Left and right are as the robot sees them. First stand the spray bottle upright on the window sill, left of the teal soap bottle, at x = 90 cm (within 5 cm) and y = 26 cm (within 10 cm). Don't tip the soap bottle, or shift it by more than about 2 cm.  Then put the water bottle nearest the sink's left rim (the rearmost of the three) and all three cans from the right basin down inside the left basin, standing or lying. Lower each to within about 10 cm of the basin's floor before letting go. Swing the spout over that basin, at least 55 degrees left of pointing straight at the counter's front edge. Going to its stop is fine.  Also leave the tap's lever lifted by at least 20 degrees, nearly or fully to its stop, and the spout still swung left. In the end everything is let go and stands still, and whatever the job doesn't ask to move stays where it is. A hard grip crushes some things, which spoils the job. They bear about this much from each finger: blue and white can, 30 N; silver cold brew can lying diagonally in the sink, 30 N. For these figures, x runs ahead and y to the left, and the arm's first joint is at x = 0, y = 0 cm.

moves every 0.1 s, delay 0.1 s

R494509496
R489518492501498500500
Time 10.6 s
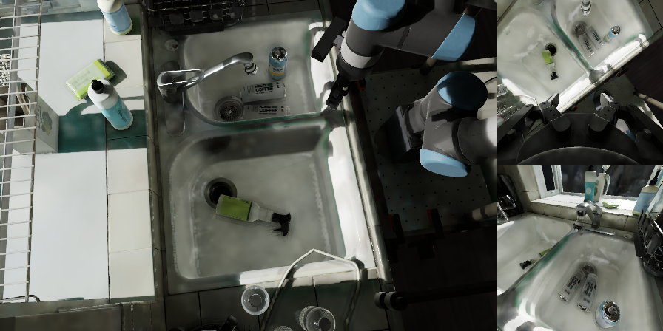C572 R552706366501600500553500585085

R477537482501496499500
R468554474502494499500
R459569467502493498500
R453580462502492498500
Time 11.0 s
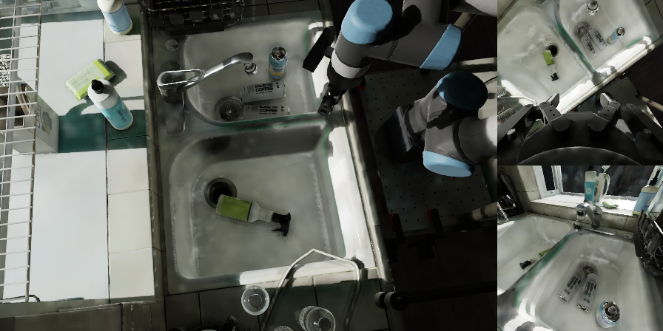C572 R545717361501600501549498587085

R450586459503492498500
R449590457503492498500
R449593457503492497500
R450594457503492497500
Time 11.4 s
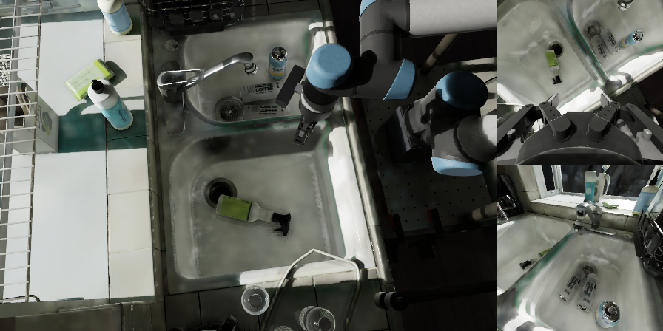C572 R533734352502600503544496590085

R451596457503492497500
R452596458503492497500
R452597459502492498500
R453597460502492498500
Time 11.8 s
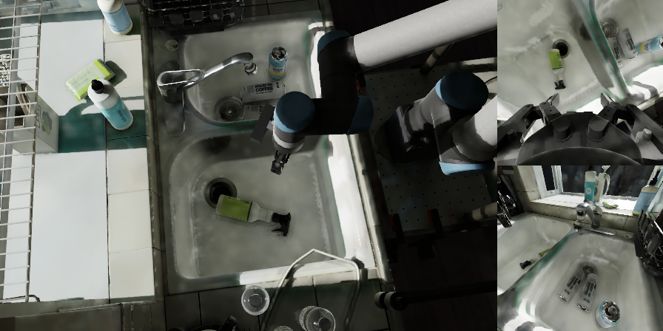C572 R519760341504600506537493593085

R454598461502492498500
R455599462502492498500
R457600463502493498500
R458601463502493498500
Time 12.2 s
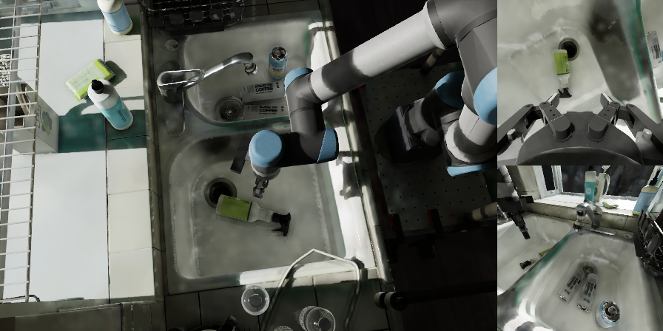C572 R509780333504600508531491595085

R460600465502494498500
R462600466502494498500
R468591471502495498500
R472582474502495499500
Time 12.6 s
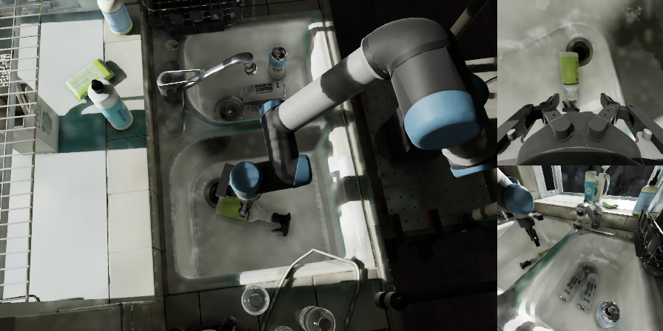C572 R499803324505599509526489596085

R479564480502496499500
R485550485501497499500
R491533490
R496521494
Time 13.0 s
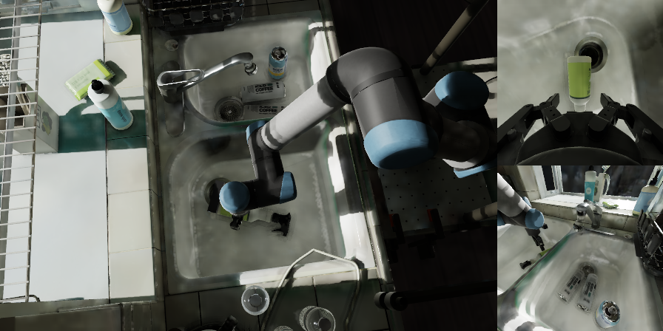C572 R494817320505599511524488596085

R499512497
R501507498
R501504499
R502503499
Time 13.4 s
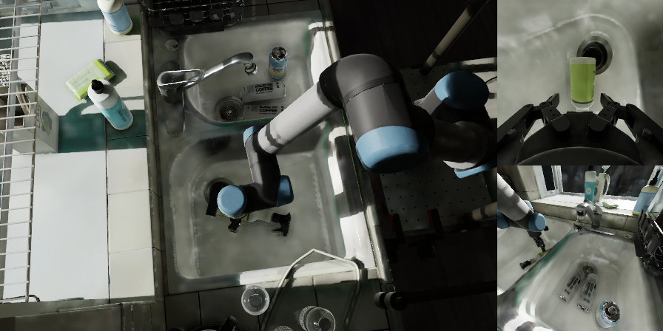C572 R493820319506599511523488597085

R502502500
R502502500
hold
hold
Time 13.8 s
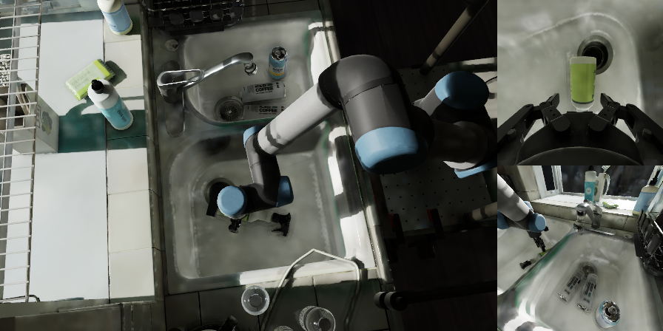C572 R494821319506599511523488597085

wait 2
R502510504
R503521507500499500500
R504533509
R504543511
R504541510
R503536508
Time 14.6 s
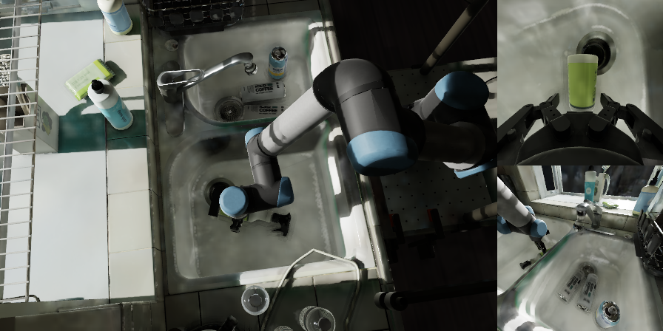C572 R495829321506599511522488597085

R502525506500500500470
R500515504500500500470
R499508503500500500470
R498503502
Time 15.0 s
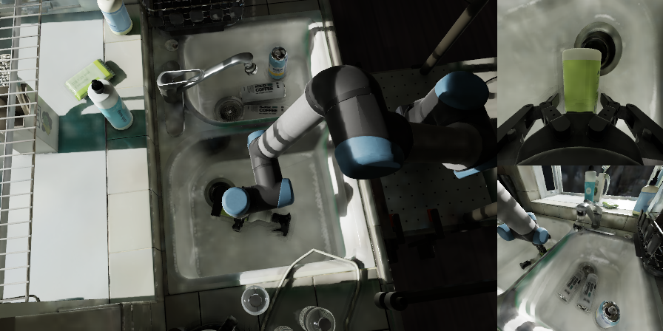C572 R496835322506599511521488597077

R497501502500500500478
R497500501500500500491
R498500501500500500491
R499500501500500500491
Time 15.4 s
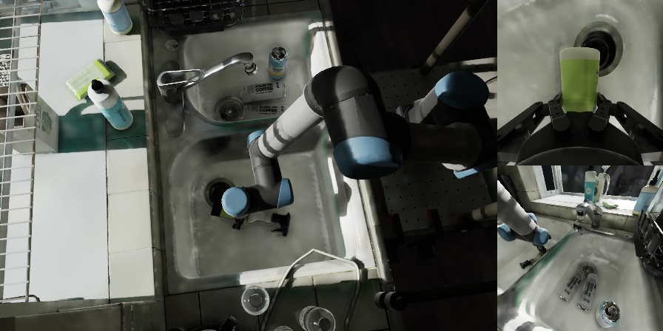C572 R495835322506599511521488597064

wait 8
R499492501
R499483500
R500464500
R499447500
R499435500
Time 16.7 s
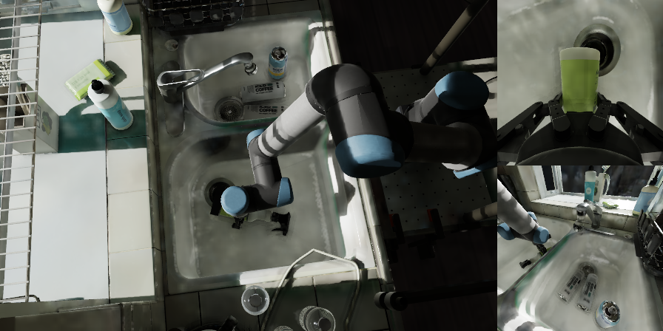C572 R495829322506599511521488597063

R499429500
R500438500
R500448500
R500463500
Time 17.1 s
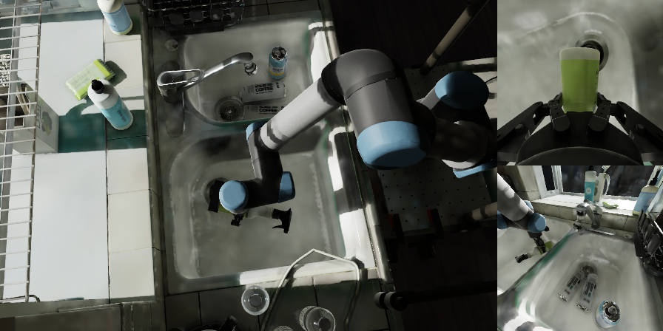C572 R495816322506599511521488597063

R500476500
R500485500
R500490500
R500493500
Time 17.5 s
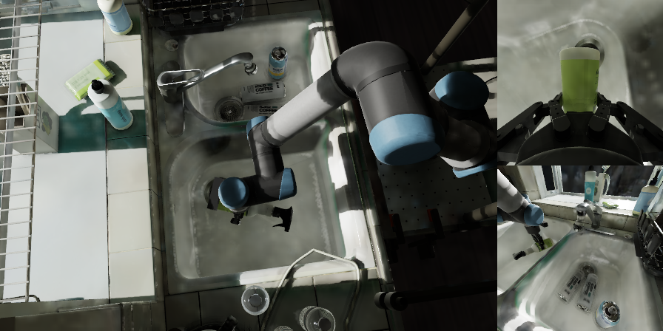C572 R495811322506599511521488597063

R500494499
R500495499
R500497499
hold
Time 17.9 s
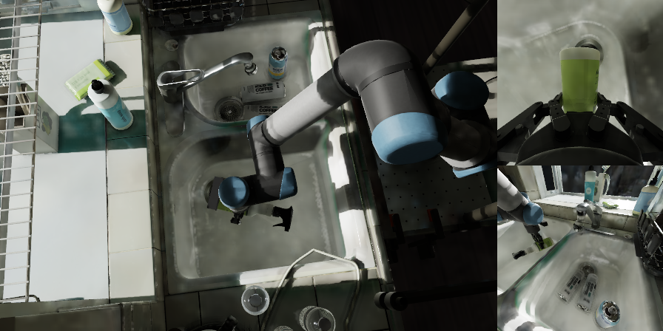C572 R495810322506599511521488597063

hold
hold
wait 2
R499489501499505504490
R498477502497511508490
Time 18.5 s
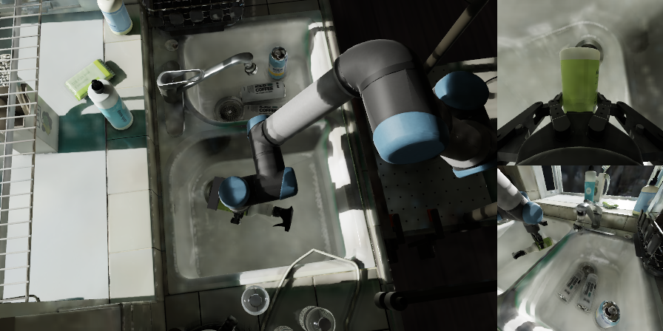C572 R495809322505599511522488597063

R496451502491522514490
R493429503486531520490
R488410502480539524490
R484397501476544526490
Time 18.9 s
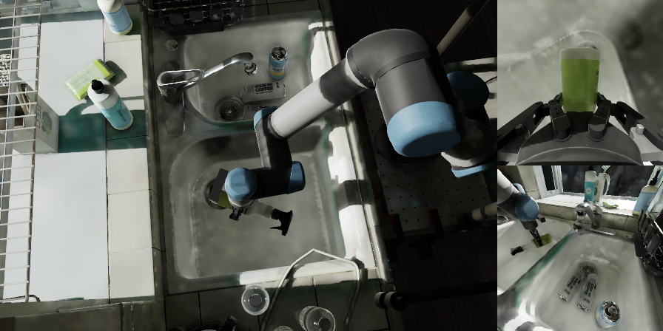C572 R494797322495600503540499592063

R479391498472547527490
R474388495469548526490
R469390491465548524490
R464393487462547522490
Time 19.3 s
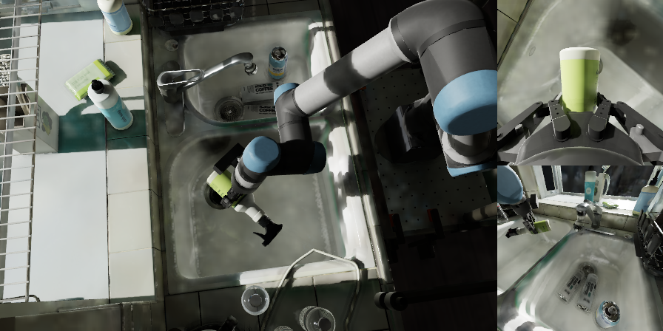C572 R488768321468593484571534561063

R459403483458545519490
R455413480455542517490
R451425477452540515490
R448435475449537513490
